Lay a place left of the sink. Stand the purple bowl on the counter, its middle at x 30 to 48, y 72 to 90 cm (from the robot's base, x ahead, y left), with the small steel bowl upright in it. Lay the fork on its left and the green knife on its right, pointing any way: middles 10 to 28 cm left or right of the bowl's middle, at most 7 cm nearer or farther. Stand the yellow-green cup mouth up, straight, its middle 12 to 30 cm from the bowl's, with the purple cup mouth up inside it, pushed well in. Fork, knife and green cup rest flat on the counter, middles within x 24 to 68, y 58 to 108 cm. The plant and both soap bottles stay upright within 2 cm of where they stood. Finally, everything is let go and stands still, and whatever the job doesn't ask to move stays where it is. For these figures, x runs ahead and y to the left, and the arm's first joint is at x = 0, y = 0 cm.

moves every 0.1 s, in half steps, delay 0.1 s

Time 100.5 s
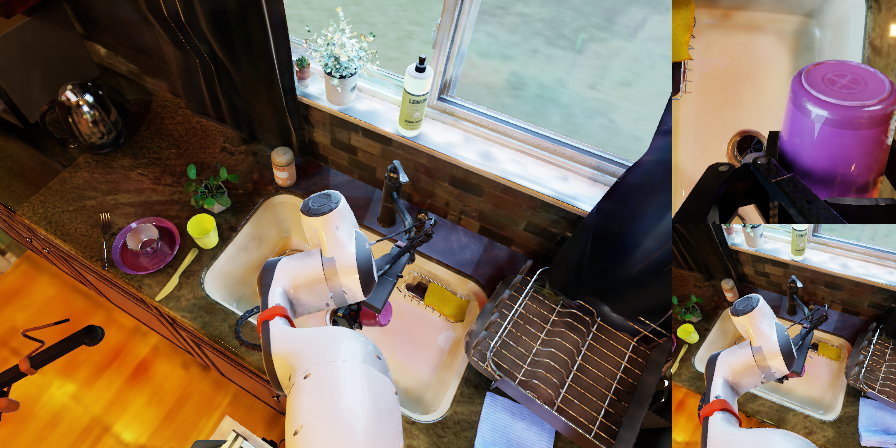C557 R511718339517598489454498411071e499612233

R359480611534500561490
R360488612535502563490
R361494615535502563490
R364502617535502563490
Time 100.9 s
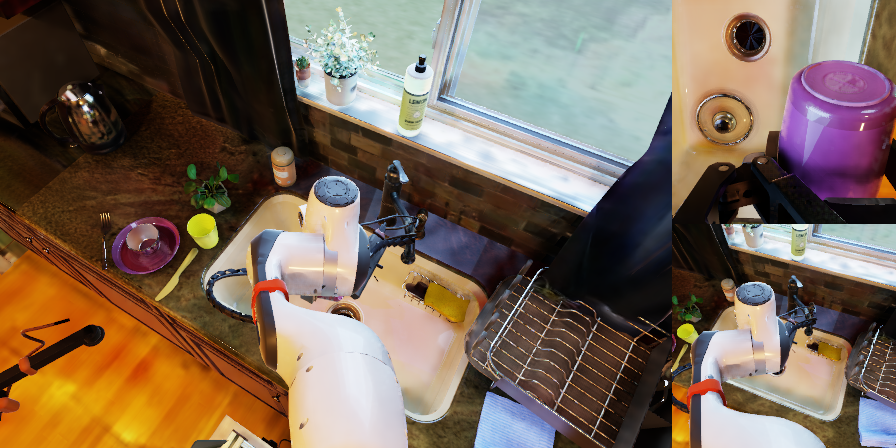C557 R486715354480598507455497411071e501612236

R367510616535502563490
R379518612534502561490
R424518587524502540490
R438522581521502533490
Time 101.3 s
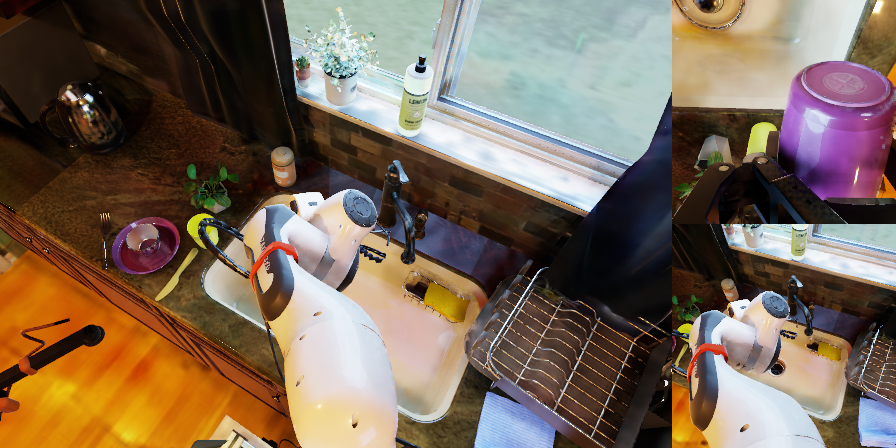C557 R466715366448583520457494410071e500613244

R459514571519504522490
R449518572520502528490
R457518563516502523490
R441524572520500532490
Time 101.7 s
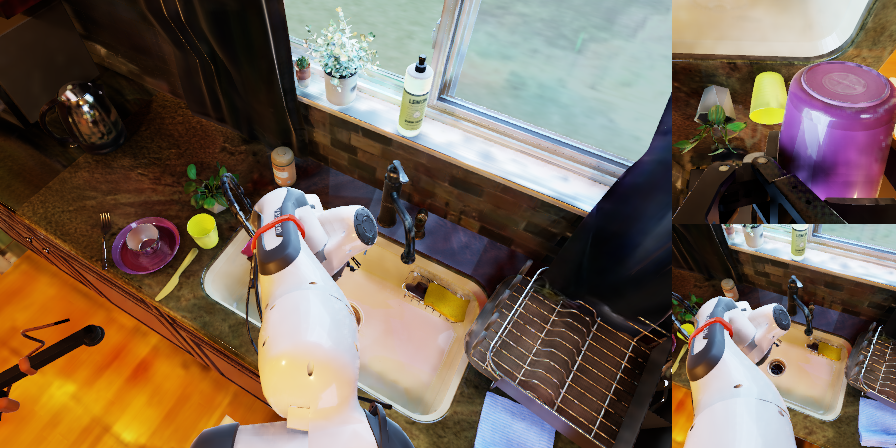C557 R453715376430565529457495410071e490613254

R460524562517500521490
R441534576521500530490
R424542587523498541490
R407550599529498555490
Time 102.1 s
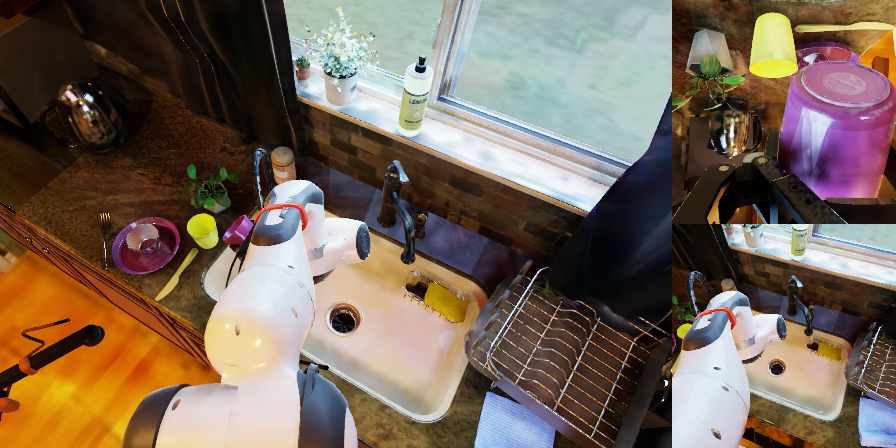C557 R440713385417542537458497409071e474618266

R401570605529498557490
R395586603528496559490
R390590600527496561490
R392588592524494559490
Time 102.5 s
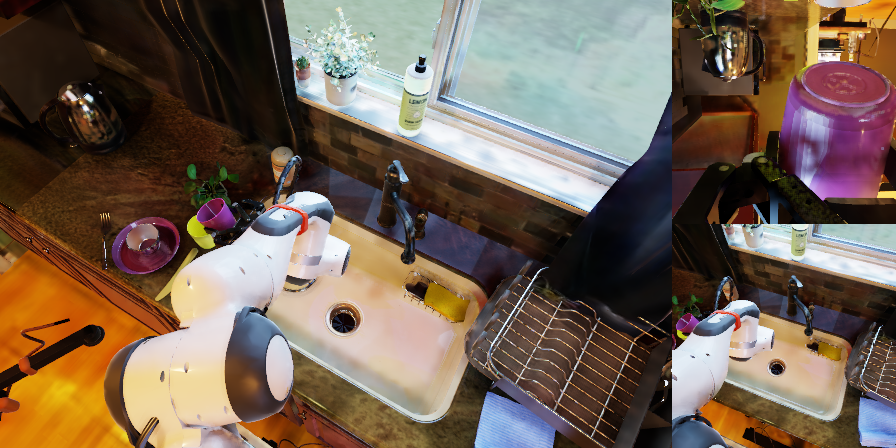C557 R425715397409508541459500409071e461630282

R397584585522494557490
R421570570518494545490
R444560557513494535490
R475544539506494520490
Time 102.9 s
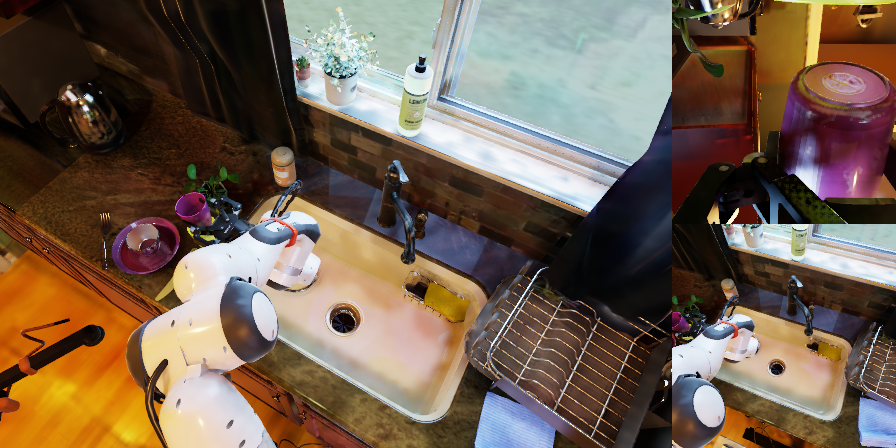C557 R406723408411473538460501408071e454652300

R495530526501496510490
R509524515497498505490
R513520509493498503490
R511522505493498503490
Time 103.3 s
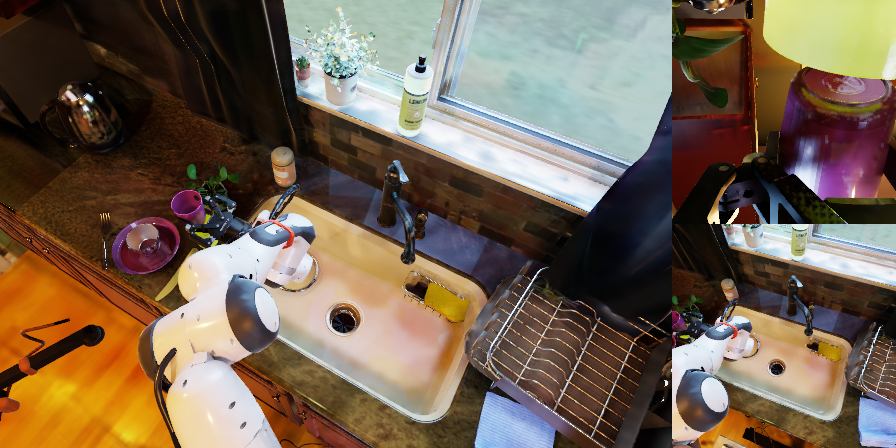C557 R405724411412469536461503408071e454659304

R511526502492498502490
R507526500492498502490
R506522499493498500490
R501514498
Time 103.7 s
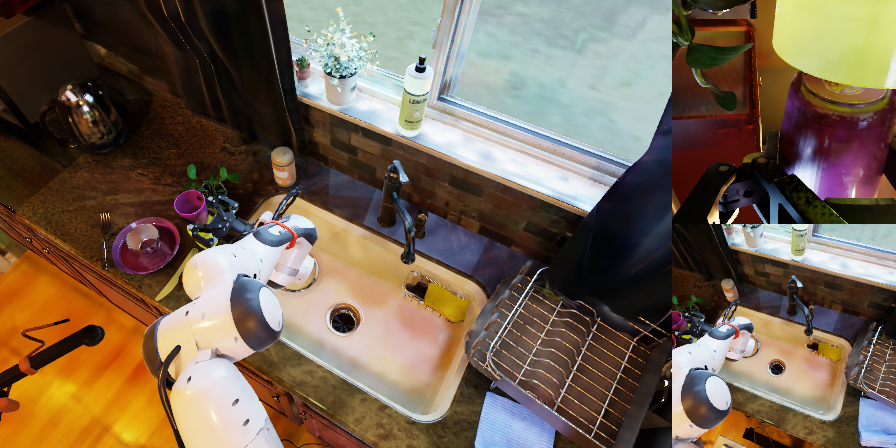C557 R406727411413469537461501408071e455660305

R498504499
hold
R498496499
hold
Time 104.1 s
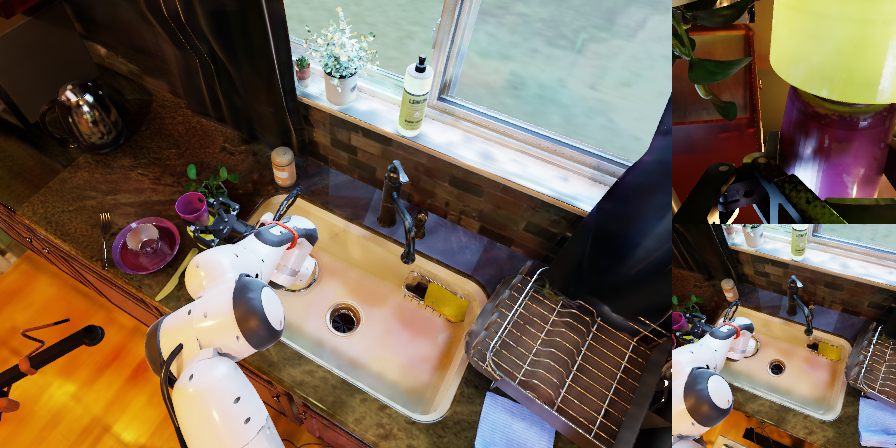C557 R406727411412469536462500408071e455661305

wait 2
R503512499
R503526499
R503538499
R501550498
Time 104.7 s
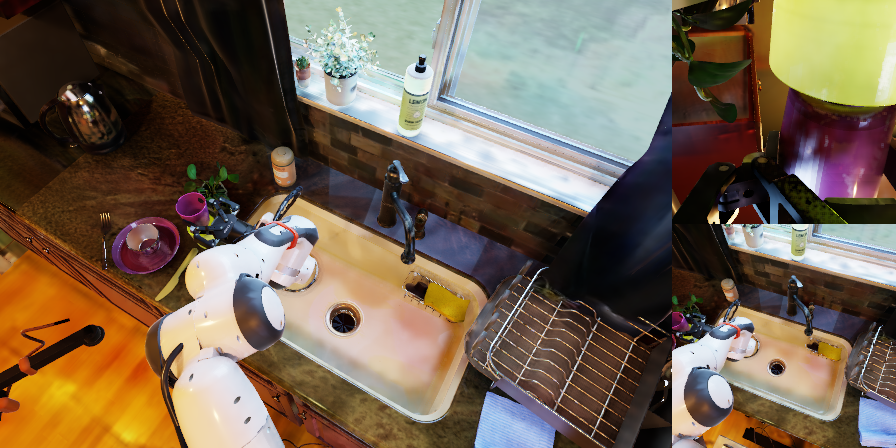C557 R406729411412470536462499407071e455662306

R500552500
R499552502
R498546503
R498542503508500503490e491548513
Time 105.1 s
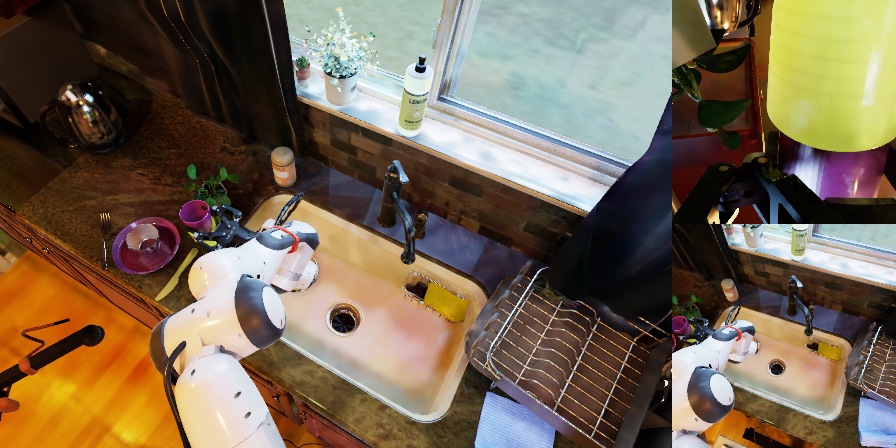C557 R406737411411472537463497407071e455666307

R498528503508502503490e492538509
R499516504508502503490
R499506504508504503490
R499502504507504500490
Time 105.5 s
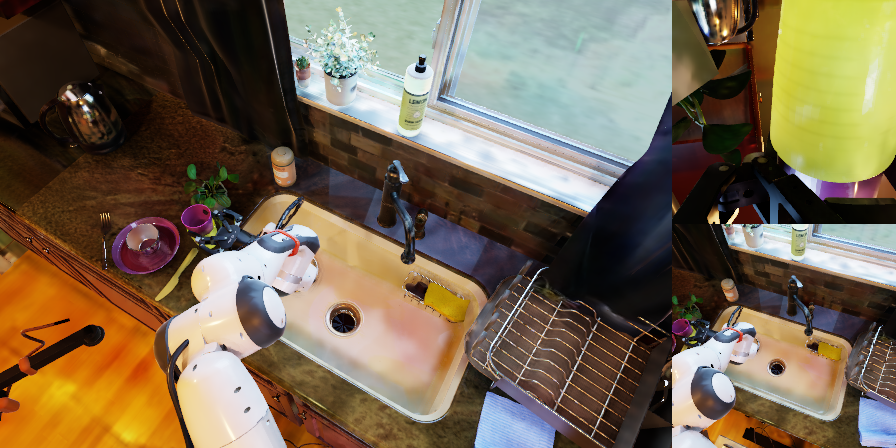C557 R406740411411471536463497407071e455669308

R501502503507504500490
R501502503507504500490
R501502503507502500490
hold
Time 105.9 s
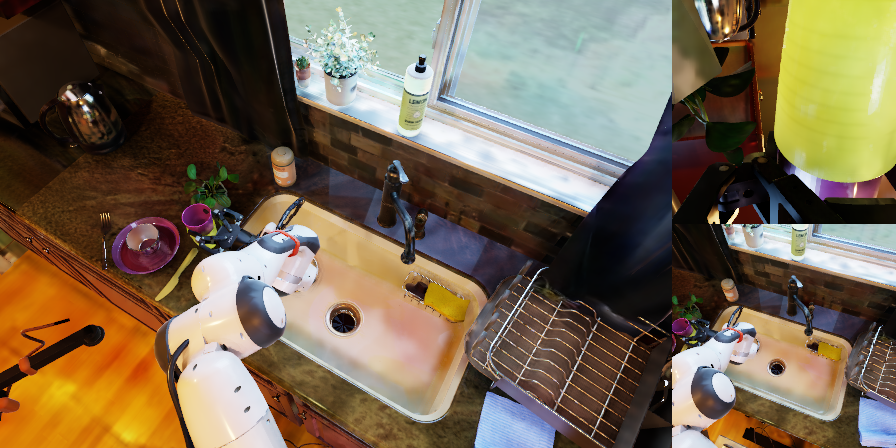C557 R406740411412470536462499407071e455670309

hold
hold
hold
hold
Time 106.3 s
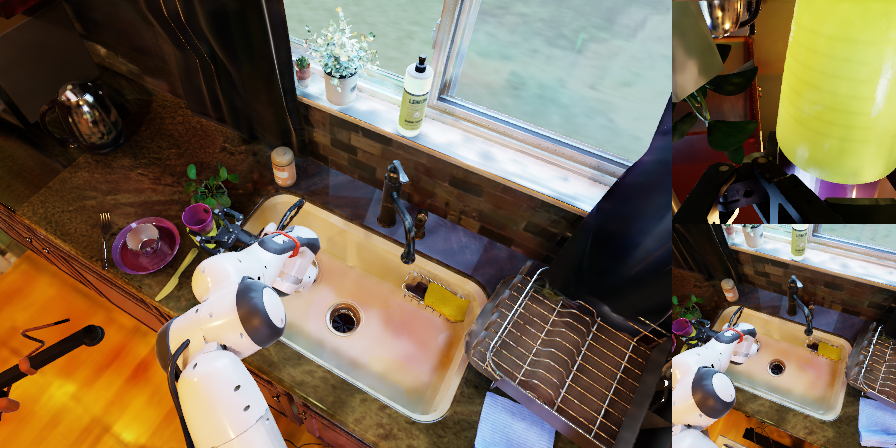C557 R407740411412469536462500407071e454671309

R497502498
hold
hold
hold
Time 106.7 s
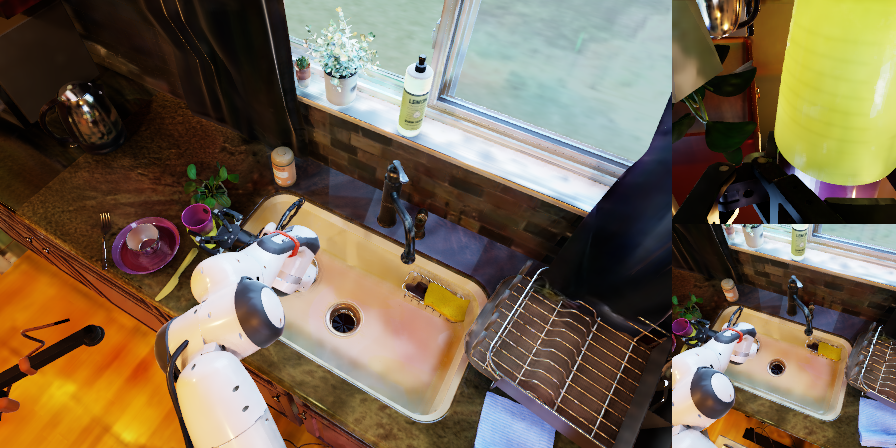C557 R406740411412469536463501407071e454671309

hold
R503500499497502501519
R503500499497502501519
R503500499497502501519
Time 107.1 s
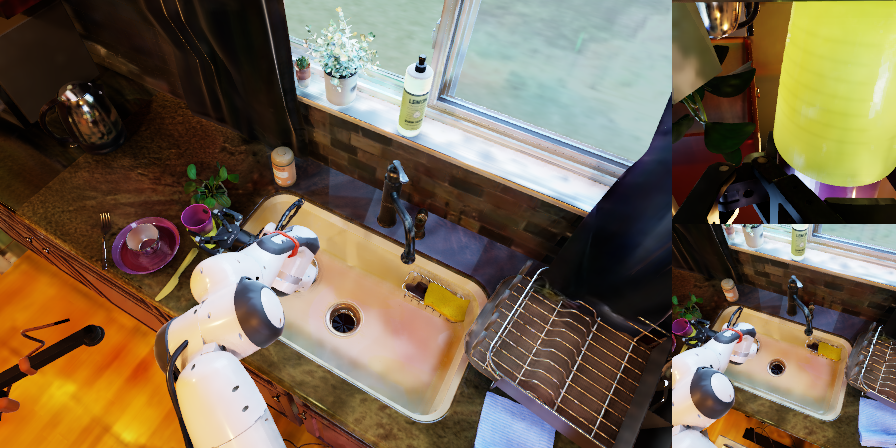C557 R406740411412469536462501407074e454671309

R501500498497502501513
R501500498
hold
hold
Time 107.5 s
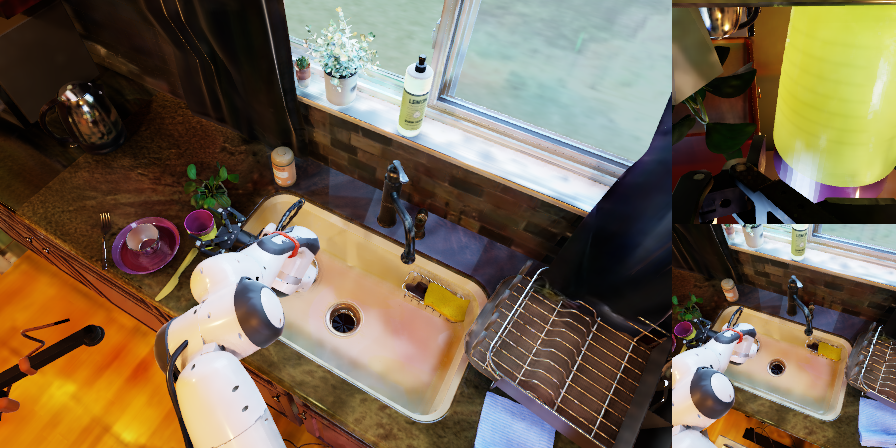C557 R406741411412469536462500407090e454671309

hold
R499496502
R499496502
R499496502
R501496503
R524498492
R547502483
R582500458495500490500
